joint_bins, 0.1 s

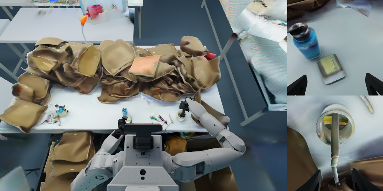R joints -36 -67 52 105 40 31 73, 536 -375 196, 18 -8 -98, 40 92 -1, 43. L joints -21 34 -20 -121 30 31 -16, 443 158 120, 79 -25 -56, -31 -95 -1, 80. Camera -84 -6 1497, 50 1 -86, 1 -100 0

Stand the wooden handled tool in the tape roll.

127 127 128 129 127 128 129 126 128 128 128 128 128 128 128 228
